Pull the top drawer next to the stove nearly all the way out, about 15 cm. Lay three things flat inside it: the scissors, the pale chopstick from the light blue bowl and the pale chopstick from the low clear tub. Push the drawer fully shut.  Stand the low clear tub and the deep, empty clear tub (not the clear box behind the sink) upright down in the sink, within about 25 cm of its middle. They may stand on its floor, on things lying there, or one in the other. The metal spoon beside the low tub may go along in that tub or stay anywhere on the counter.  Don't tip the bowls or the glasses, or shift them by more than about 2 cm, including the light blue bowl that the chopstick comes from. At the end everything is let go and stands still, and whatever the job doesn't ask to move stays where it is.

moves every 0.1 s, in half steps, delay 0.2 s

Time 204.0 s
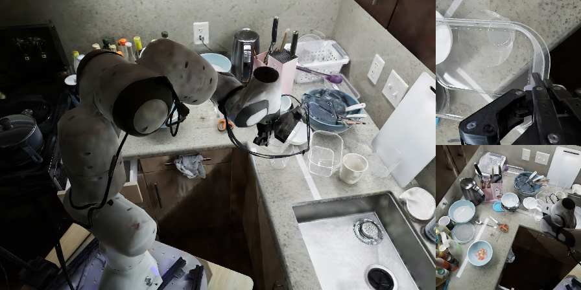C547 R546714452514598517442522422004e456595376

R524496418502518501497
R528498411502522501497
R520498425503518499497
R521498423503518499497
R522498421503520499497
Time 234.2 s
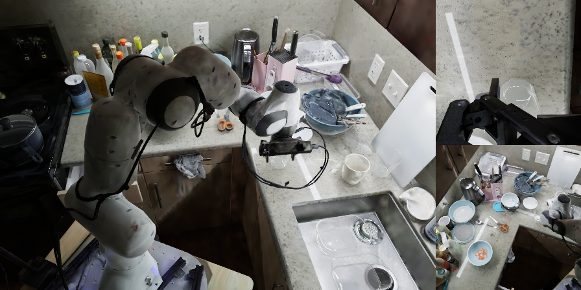C547 R557731448509600502400509497089e468604390

R458494573499508502500
R468498560497506501500
R466500564497506501500
R466502568497508501500
R462504578498508503500
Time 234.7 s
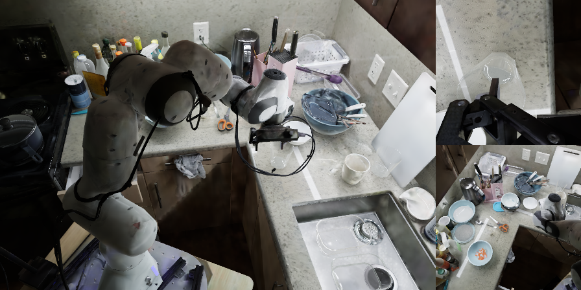C547 R548728460506600501400506500089e465605392

R472506565497508501500
R472508570497508501500
R470510573499508502500
R464510582498508503500
R473510568499506502500
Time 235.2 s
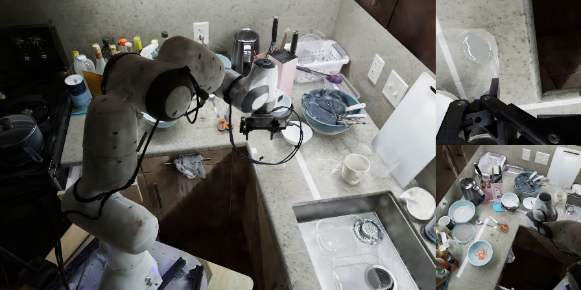C547 R540727471504600501400504503089e463606395

R471510572499508502500
R467510577499508502500
R461510587498510503500
R470510573499508502500
R469516578499508502500
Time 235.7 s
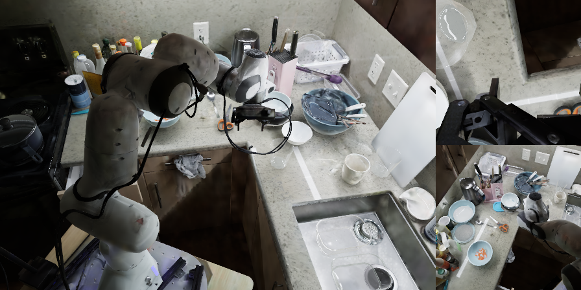C547 R532726483502600500400502506089e462608400

R466522578501508503500
R461526587501508503500
R470524573501506503500
R467534577501506503500
R466542578501506503500
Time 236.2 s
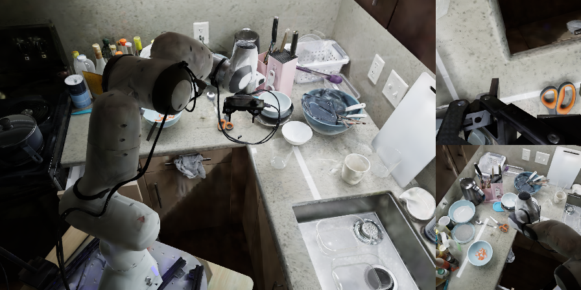C547 R524726495501600500400501509089e460612405

R463546583501506503500
R470544573
R473544568
R478540560
R482538555
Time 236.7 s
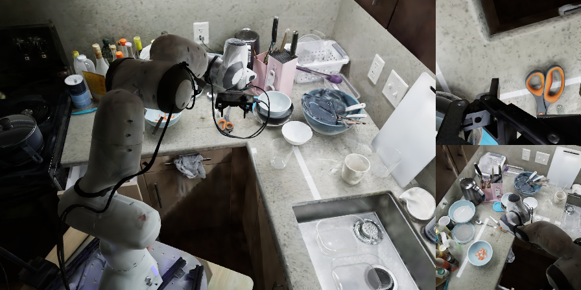C547 R517731506501600499401501510089e460617412

R483534549
R486532544
R488528537
R490526534
R491524532
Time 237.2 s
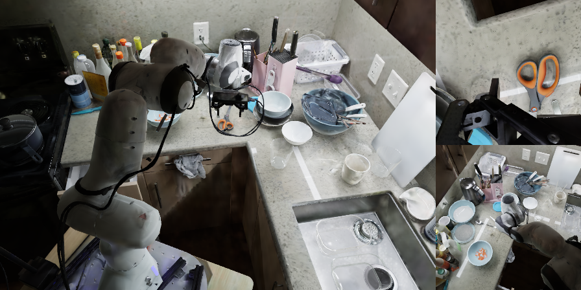C547 R513735513501600499401501510089e460622416

R489524531
R489524531
R490522527
R493520522
R495518518
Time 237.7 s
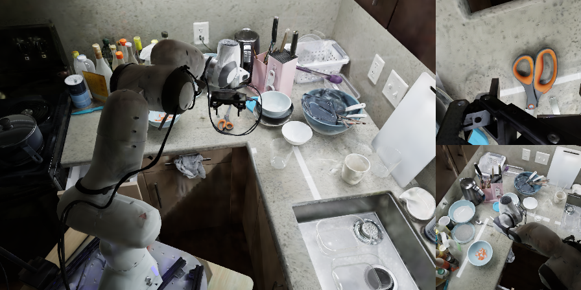C547 R512737516501600499401501510089e460625418

R496516517
R497514515
R499514513
R501510510
R501506506
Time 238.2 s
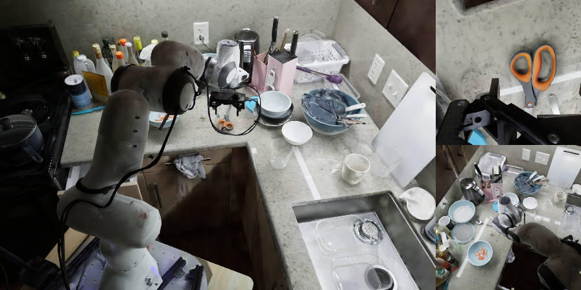C547 R511738518501600499401501511089e460626419

hold
hold
R501496498
R499496497
hold
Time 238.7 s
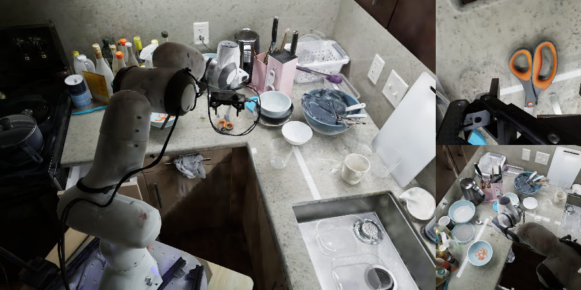C547 R511740519500600500401500512089e460628420

R498498496
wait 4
R496528500500502500500
R494552501500504500500
R492570505500506500500
R497566508501506498500
R501562510504504498500
R504552512
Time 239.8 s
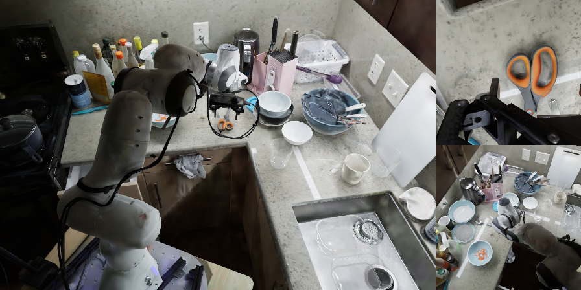C547 R510745518499600498401499513089e461629421

R506544513
R506538513
R506532513
R506530513
R506528513
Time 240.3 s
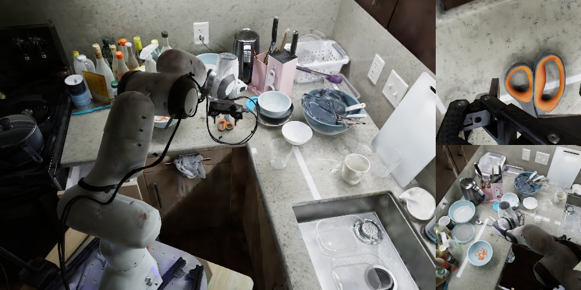C547 R509753518499600498401499514089e461633423

R507528514
R507528514
R507524514
R506518516
R506512516
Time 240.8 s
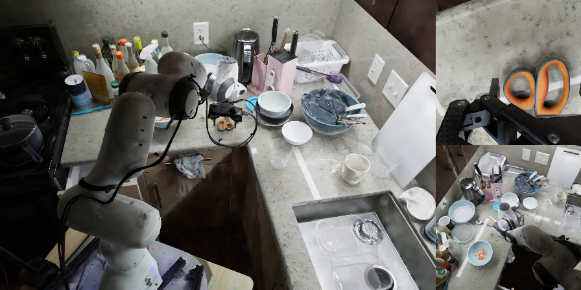C547 R509756517499600498401499514089e461635424

R508510517
R509508515
R509510515
R507510512
R505508508
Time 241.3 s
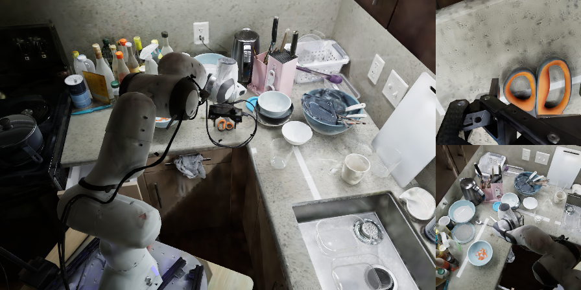C547 R509757518499600499401499514089e462636424

R501504506
hold
hold
hold
hold
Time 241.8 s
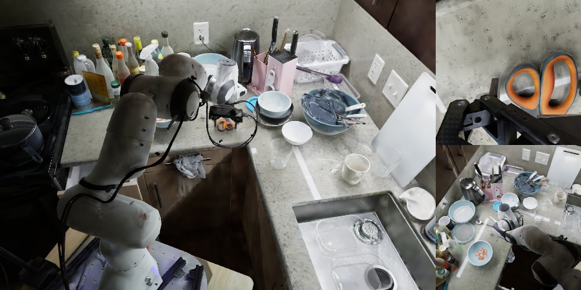C547 R510758519500600500401500515089e462637425

R499498497497500501460
R499500497497500501460
R499500497497500501460
R498500496497500501460
R499502494497500501460
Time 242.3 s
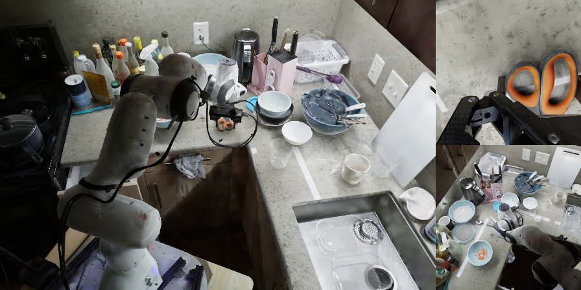C547 R510758520500600501401500515075e462637425

R499500497498500499460
R499500497500500500460
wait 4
R499460497
R499418497
R497372493
R496336488
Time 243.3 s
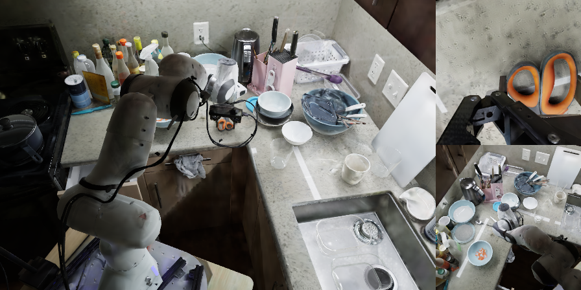C547 R510757520500600500401500515073e462636424

R479330463
R463338436
R442362406
R425380383
R441420400
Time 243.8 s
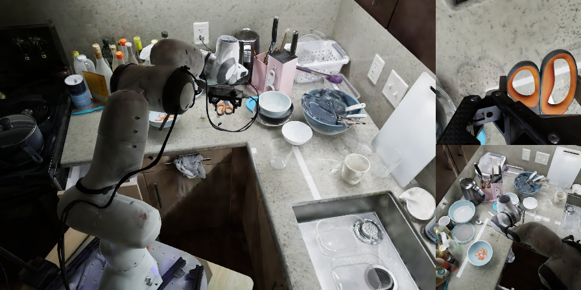C547 R508732519498600502401498515073e459624417

R459452424
R480480449
R494494465
R500498478
R500496488
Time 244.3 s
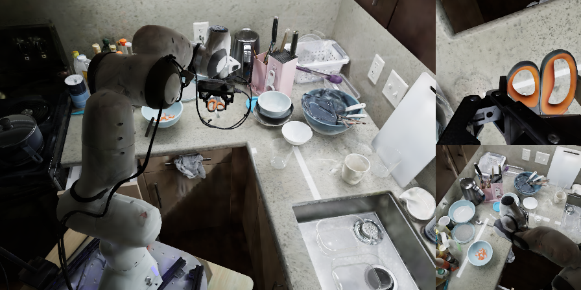C547 R499719508498600500401498515073e453610406

R498492496
R498492499
R499494502
hold
hold
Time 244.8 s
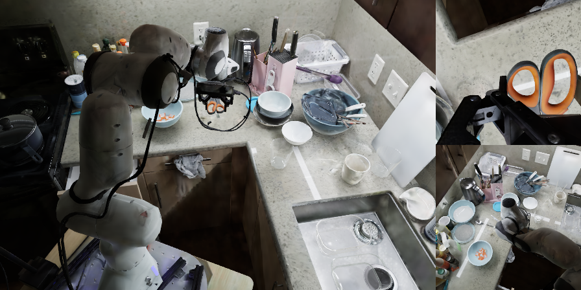C547 R499719505500600500401500515073e452608404

R503502502
R503504502
R503502502
R501504503
R501504503
R501502503
R501502503
R482504479496498500490
R465504454493496500490
R452502438493494500490
R440496423492492502490
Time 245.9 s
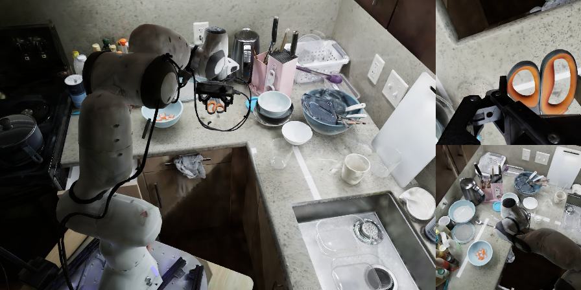C547 R499720504500600499401500515073e452607403

R436488414493492500490
R433486407493492500490
R446486425496494500490
R446486425497494501490
R444488421496494502490
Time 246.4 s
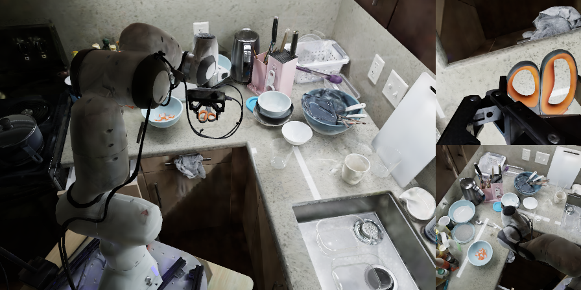C547 R490721493500600493400501510073e448603397

R439490413494492501490
R450490430496494500490
R447490428496494500490
R443490426496492500490
R437490417494492501490
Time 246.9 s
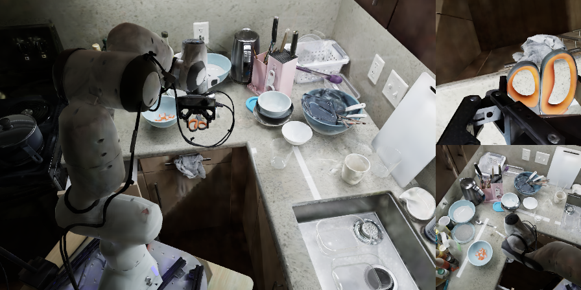C547 R481721480500599489400501505073e445597388

R449490432497494501490
R448488429497494501490
R447488423496494500490
R440490416493492500490
R450490430496494500490
